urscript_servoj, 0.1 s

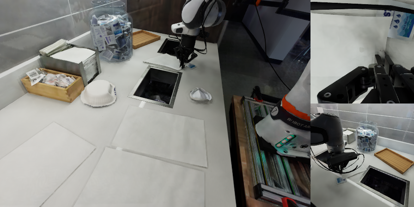R joints -8 14 -22 -135 11 148 -106, 434 -263 16, -1 1 -100, -92 40 1, 9. Camera 372 510 400, 18 -73 -67, -95 -31 9
servoj([-0.1469, 0.2429, -0.3815, -2.3618, 0.1901, 2.5791, -1.8500])
rq_move(230)

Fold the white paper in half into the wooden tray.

servoj([-0.1321, 0.1166, -0.4054, -2.3847, 0.1120, 2.5744, -1.7886])
rq_move(255)
